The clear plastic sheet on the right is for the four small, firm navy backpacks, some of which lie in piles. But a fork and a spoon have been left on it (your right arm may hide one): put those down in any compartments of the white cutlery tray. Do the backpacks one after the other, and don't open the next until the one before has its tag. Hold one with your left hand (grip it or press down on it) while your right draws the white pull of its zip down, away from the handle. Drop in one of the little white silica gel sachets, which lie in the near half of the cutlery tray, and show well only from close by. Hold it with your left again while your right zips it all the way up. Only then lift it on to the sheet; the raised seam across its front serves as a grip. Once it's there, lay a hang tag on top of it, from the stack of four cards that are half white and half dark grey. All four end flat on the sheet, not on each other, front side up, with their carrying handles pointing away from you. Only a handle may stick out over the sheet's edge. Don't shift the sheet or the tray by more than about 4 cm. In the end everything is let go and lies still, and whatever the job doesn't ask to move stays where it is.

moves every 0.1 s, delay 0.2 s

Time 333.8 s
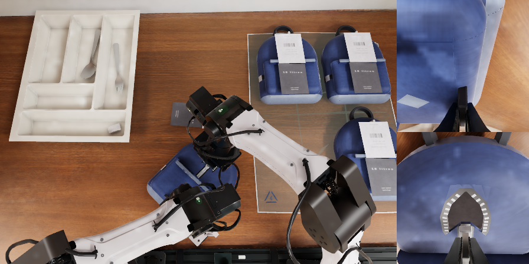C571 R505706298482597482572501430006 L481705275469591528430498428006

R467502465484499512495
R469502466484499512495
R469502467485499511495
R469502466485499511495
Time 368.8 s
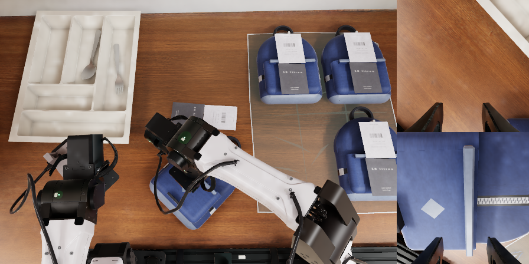C571 R497694290502600498571500570037 L435684286472591531570497571032

R499493501
R499494501
R500496500
hold
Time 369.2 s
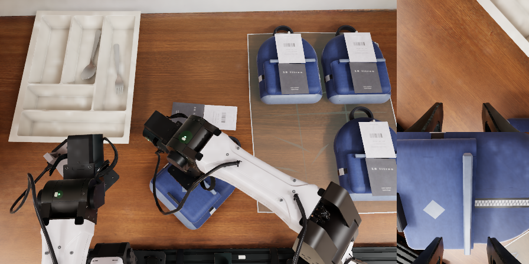C571 R496692291501600501570499571037 L435684286472591531570497571032

hold
hold
hold
hold
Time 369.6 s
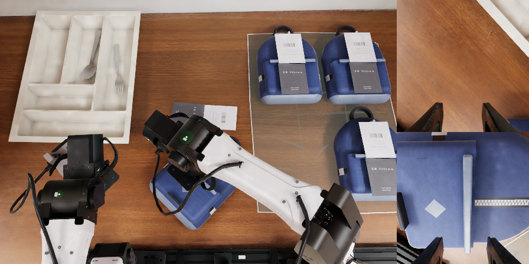C571 R496691291500600501570499571037 L435684286472591531570497571032

R500508500
R500514501
R502522501
R504527500
R505527500498500498500
R506524500498500498500
R506522500498500498500
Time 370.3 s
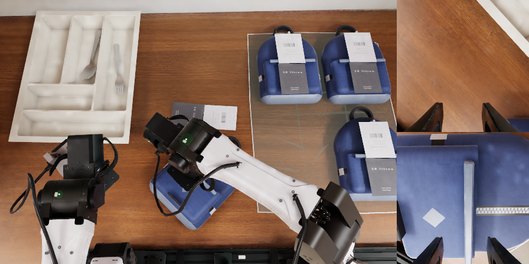C571 R495695291499600502570499571037 L435684286472591531570497571032

R506520500498501497500
R506519500498501498500
R505520501498501498500
R506522500497501497500
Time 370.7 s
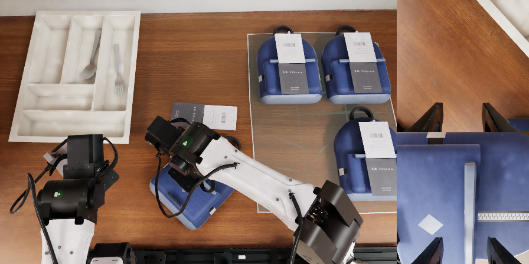C571 R495698291499600502570499572037 L435684286472591531570497571032

R506522500497501497500
R506521500497501497500
R507520499497501497500
R506518499497501497500
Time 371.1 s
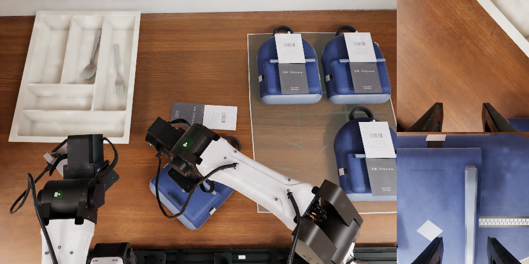C571 R495699292498600503570499572037 L435684286472591531570497571032

R507517499497501497500
R506516500497501497500
R506516499497501497500
R505514499497500497500
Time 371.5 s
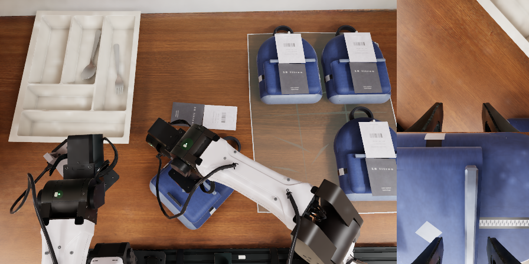C571 R495700291498600503570499572037 L435684286472591531570497571032

R504513500498500497500
R503509501
R502505501
hold
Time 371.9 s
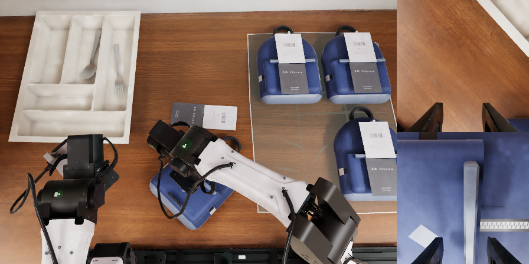C571 R496703291501600501570499572037 L435684286472591531570497571032

hold
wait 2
R500500500500500500463
R500500500500500500463
R500500500500500500487
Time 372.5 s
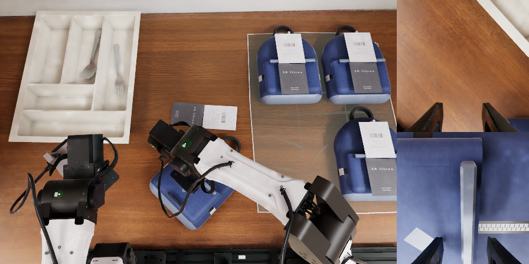C571 R496704291501600501570499572025 L435684286472591531570497571032

R500500500500500500492
R500500499499500500492
R499500499499500501492
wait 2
R500490500500498500492
R500481500500495500492
R512468500501488501492
R522457501502483502492
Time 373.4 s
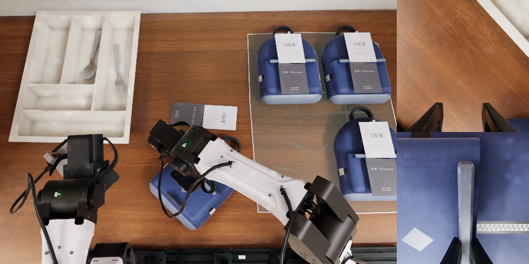C571 R497704291502600500569498572009 L435684286472591531570497571032

R531460502503482504492
R536464500505482506492
R540475497504483505492
R528482497504486504492
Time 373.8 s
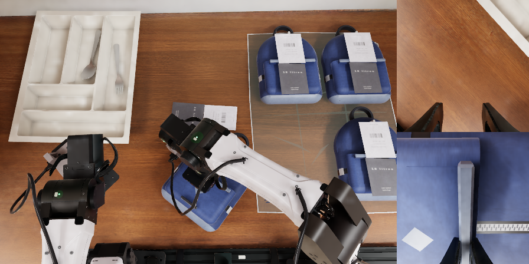C571 R506699290505600497559499581009 L435684286472591531570497571032

R527485500504486504492
R530485501504486504492
R539484501504485504492
R527483502505488504492
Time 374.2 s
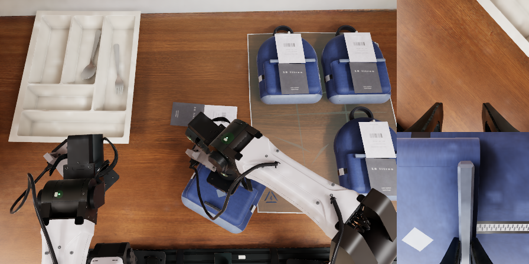C571 R518698289505600497548500588009 L435684286472591531570497571032

R526484505505486504492
R530487508504485504492
R539488509504484503492
R527487507504486504492
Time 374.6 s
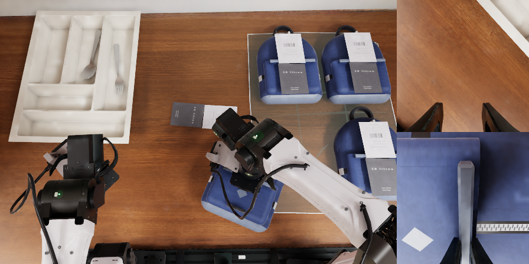C571 R529697289504600497539501592009 L435684286472591531570497571032

R525487509505485504492
R528488513505484503492
R536489516504484503492
R525489512504486503492
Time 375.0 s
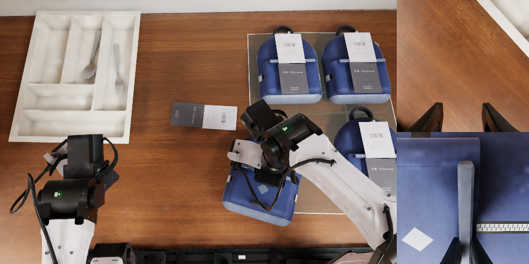C571 R540697292503600497529502596009 L435684286472591531570497571032

R524489513504485502492
R527489515505484502492
R532489518505484502492
R524489516505486502492
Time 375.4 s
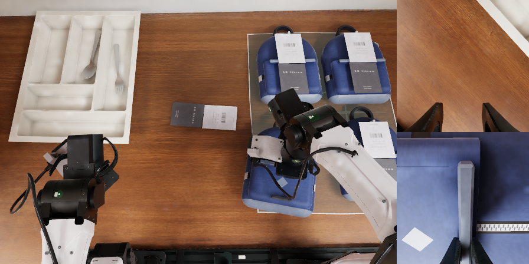C571 R551697296503600496518503598009 L435684286472591531570497571032

R516495513504487502492
R511500512504489502492
R510504511503491501492
R508506506501493501492
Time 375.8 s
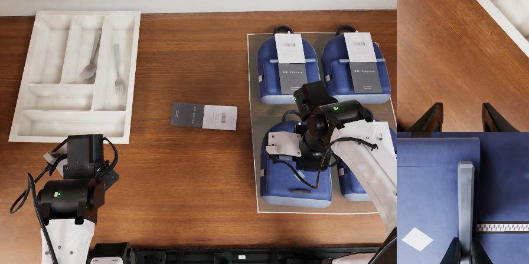C571 R560697301502600498508502600009 L435684286472591531570497571032

R507506503501494501492
R504502502501495501492
R501501502501497501492
R498503502
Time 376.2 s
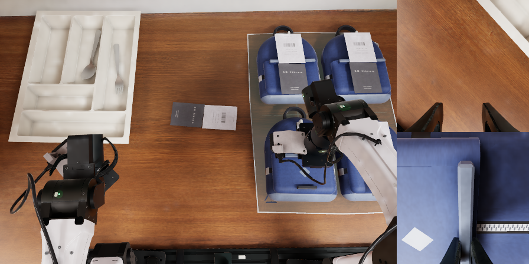C571 R563700303501600499502501600009 L435684286472591531570497571032

R498504501
R498505500
R498503500
hold
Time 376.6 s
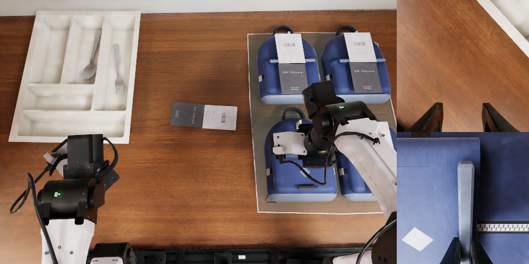C571 R564703303501600499500501600009 L435684286472591531570497571032

R498499500
R498499499
R498499499
R499498499
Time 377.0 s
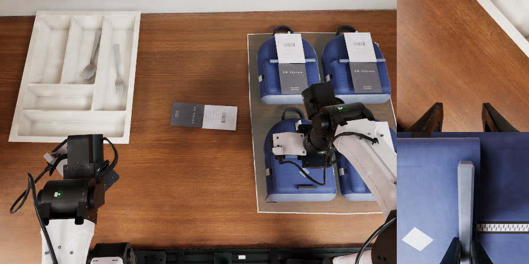C571 R564703303501600500500500600009 L435684286472591531570497571032

R499498499
R498499499
R499499499
R499499499
R499499499
R499499499
R499498499
R499498499
R499498500
R499498500
R499499500
R499499500
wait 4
R500499501501500500532
R500499501501500500532
R500499500500500499521
hold
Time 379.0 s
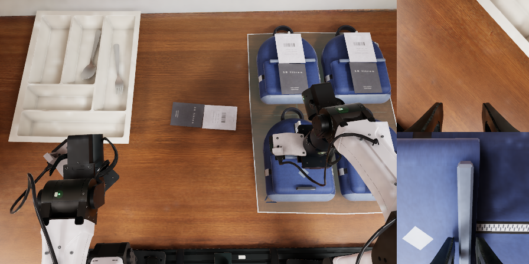C571 R563703303500600500500500600029 L435684286472591531570497571032

hold
R502500502
R502491501
R502482501
R493466509502501500511
R483454520505501502511
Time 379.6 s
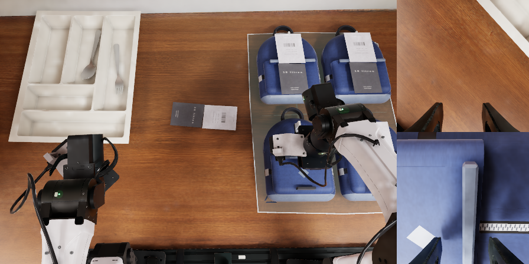C571 R563703302500600498499502600040 L435684286472591531570497571032

R471463528506502504512
R462481530505502506507
R458497527501503507500
R470503517498503505500
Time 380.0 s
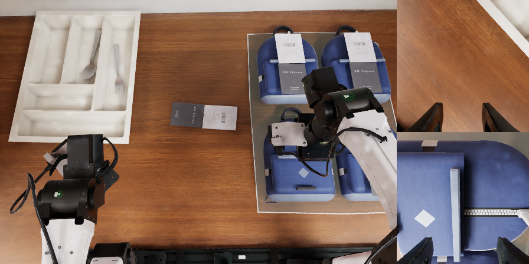C571 R559691307498600502499498600055 L435684286472591531570497571032

R469501518499504505507
R464499522500504506507
R457499525500503507500
R468501517499503506500
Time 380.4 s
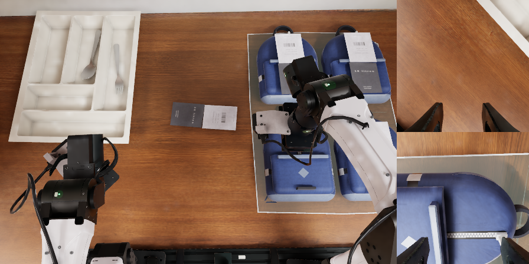C571 R549690313494600503501497600061 L435684286472591531570497571032

R468501517499503506507
R464501521499503506507
R456502525499503507500
R467503516498503506500
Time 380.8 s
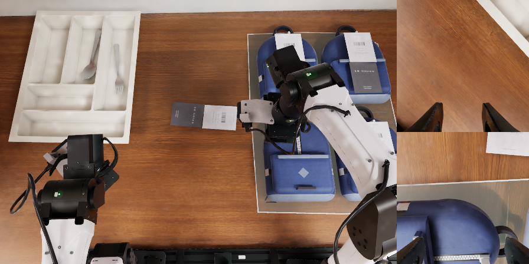C571 R540690319489599504503496600068 L435684286472591531570497571032

R468506515498503506508
R464508519499503506508
R457511522499502507500
R467511515498502506500
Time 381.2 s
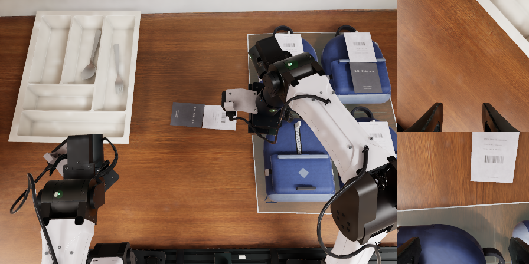C571 R530690325484599504505496600075 L435684286472591531570497571032

R468514516499503506508
R466517520500503507508
R459523523500503508500
R469520513498502506500
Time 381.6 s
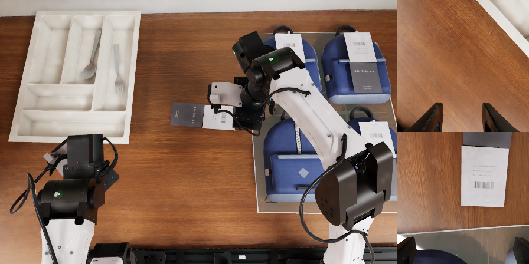C571 R521694330479598504507497600083 L435684286472591531570497571032

R473521511498502506507
R474519513499502506507
R473521514500501506500
R475522509498501505500
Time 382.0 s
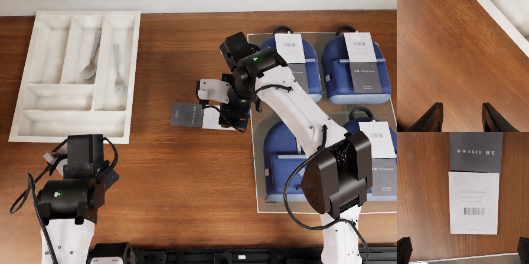C571 R514700335474597505509497600089 L435684286472591531570497571032

R478519507498501505500
R481513507499501504500
R483511507500501504500
R484511506500500504500
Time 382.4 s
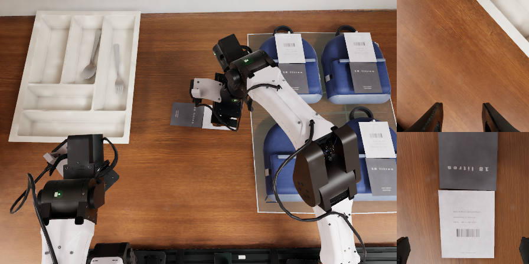C571 R509706338471596505510498599091 L435684286472591531570497571032

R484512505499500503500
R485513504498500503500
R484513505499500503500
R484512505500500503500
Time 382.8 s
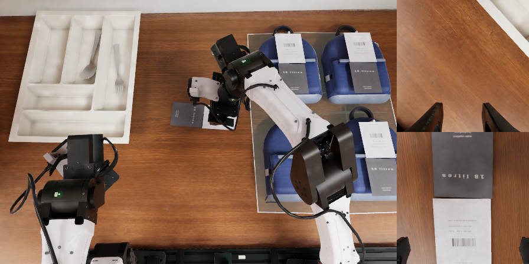C571 R508707339469595505511498599091 L435684286472591531570497571032

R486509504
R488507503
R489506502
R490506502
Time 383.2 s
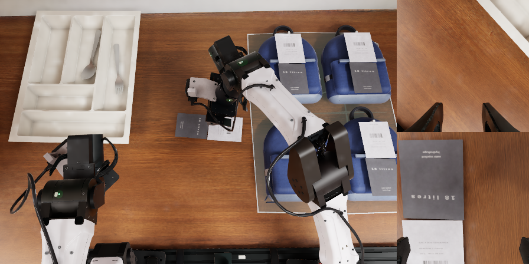C571 R506709340468595506511498599091 L435684286472591531570497571032

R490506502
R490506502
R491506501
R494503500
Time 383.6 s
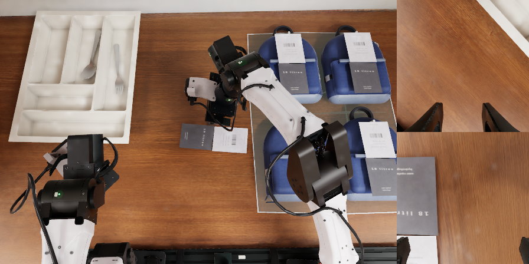C571 R505710340468595506511498599091 L435684286472591531570497571032

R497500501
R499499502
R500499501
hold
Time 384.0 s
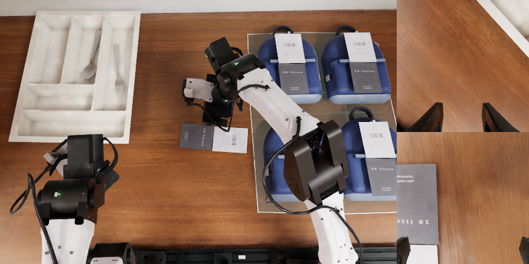C571 R503711340467594505511499599091 L435684286472591531570497571032

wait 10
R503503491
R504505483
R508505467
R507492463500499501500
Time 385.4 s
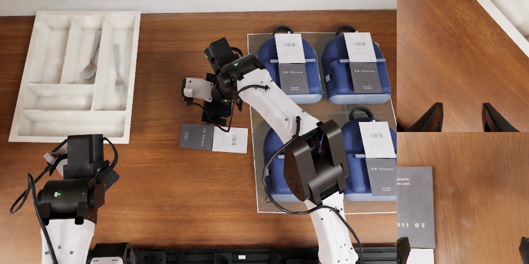C571 R503713340467594505511499599091 L435684286472591531570497571032

R505482465502499502500
R503481475503500502500
R502491482
R502499487
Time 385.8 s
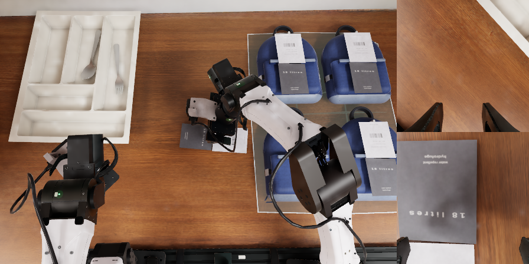C571 R506718329468595502510501599091 L435684286472591531570497571032

R502502488
R502499490
R501495493
R500492495
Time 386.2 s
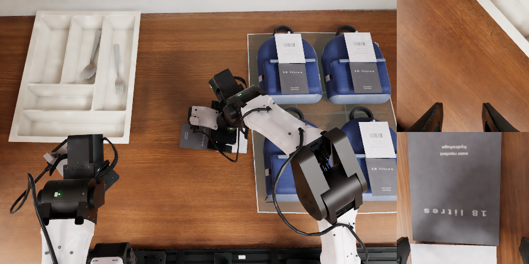C571 R507721325468595502510502599091 L435684286472591531570497571032

R501494495
R501497495
R501500495
R501501494
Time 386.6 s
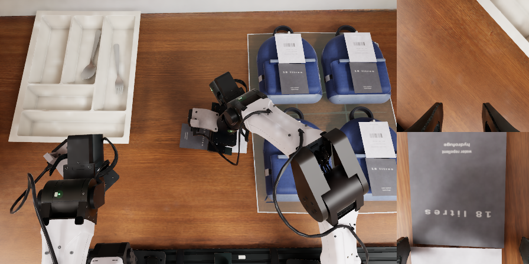C571 R507722324467594503511500599091 L435684286472591531570497571032

R502501493
R503500493
R503500493
R503500493
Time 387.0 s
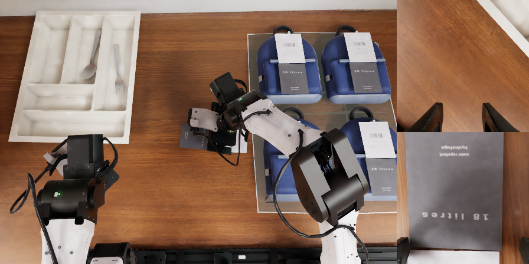C571 R506722325466594505511499599091 L435684286472591531570497571032

R502500493
R502501493
R502500494
R502500496
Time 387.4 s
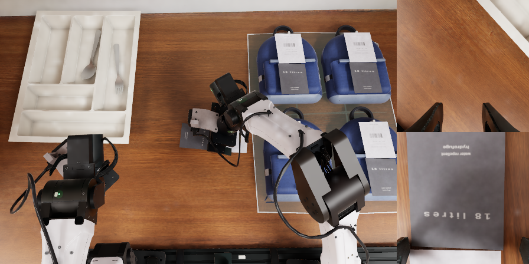C571 R506722324466594505511499599091 L435684286472591531570497571032

R502500498
R501500499
R501500499
R501500500500499500477
R501500500500499500477
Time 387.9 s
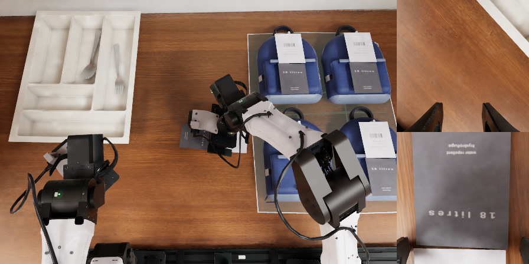C571 R506722323466594504511499599091 L435684286472591531570497571032

R500500500500499500488
R500500500500500500495
R500500500500500500495
R500500500500500500495
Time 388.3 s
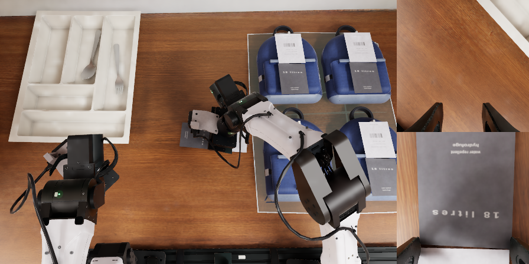C571 R507722323466594504510499599074 L435684286472591531570497571032

R500500500500500500505
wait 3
R501491500
R501482499500502499500
R502466497500510498500
R501451500502517498500
R501439504504524499500
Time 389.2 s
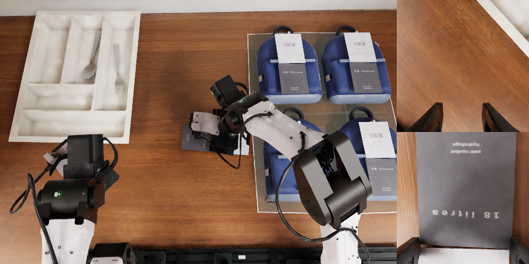C571 R508722320469595500511503599074 L435684286472591531570497571033

R501434508505528500500
R501434509506530500500
R501434510506531500500
R506440508507531500500
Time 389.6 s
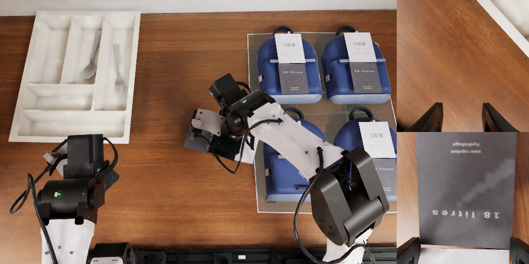C571 R511708315475597502531506595073 L435684286472591531570497571033

R512446508508531501500
R523460505508531501500
R532472501507531501500
R528484501505524500500
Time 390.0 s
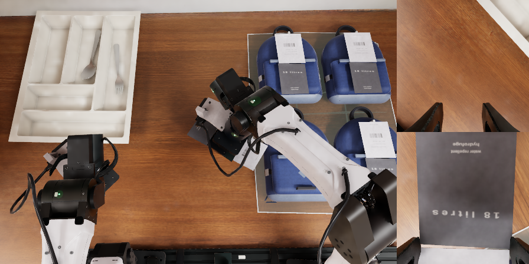C571 R515694313481598510556503583073 L435684286472591531570497571033

R531491503505523500500
R537494503505524500500
R534493504505522501500
R534490504507523501500
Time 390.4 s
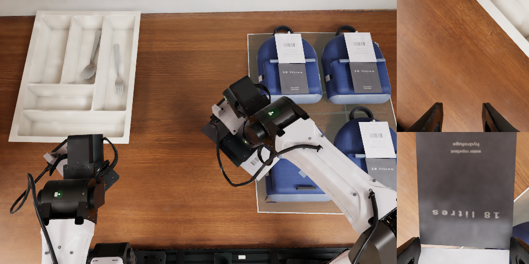C571 R523691308485598514572501569073 L435684286472591531570497571033

R537491502508524501500
R533492502507521501500
R535491504508522501500
R537492503508523502500
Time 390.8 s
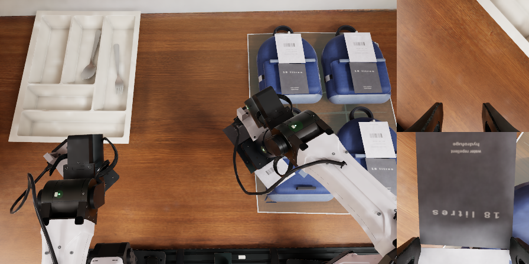C571 R534691305489598518585500553073 L435684286472591531570497571033

R533493503507520501500
R534492502508521501500
R538494501508523502500
R534494501507520501500
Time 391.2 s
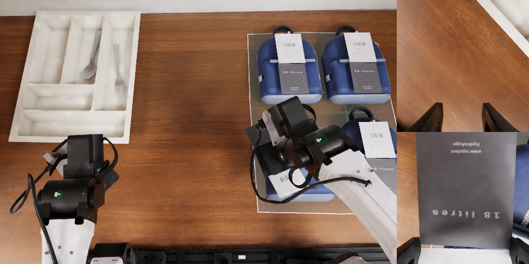C571 R545691302493597523593498536073 L435684286472591531570497571033

R534495503508520501500
R532497503508519501500
R532498502508519501500
R523502507507514501500
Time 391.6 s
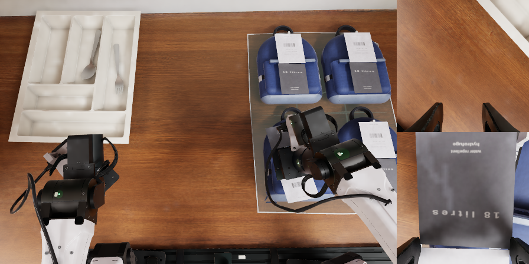C571 R555692298497596527598499518073 L435684286472591531570497571033

R516506510506510501500
R513509510505508500500
R511507509504507500500
R509502510504505500500
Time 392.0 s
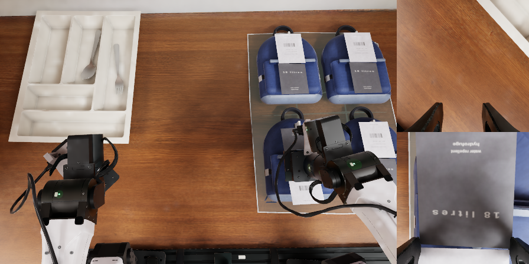C571 R561695297499595530600499506073 L435684286472591531570497571033

R507500511504504499500
R506502511504504499500
R505504511504504499500
R506506510503504499500
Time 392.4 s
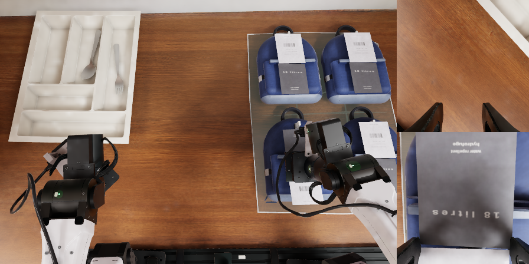C571 R562698298499595531600500504073 L435684286472591531570497571033

R506506510502503499500
R506503510502503499500
R506500510503503499500
R506498510503503499500
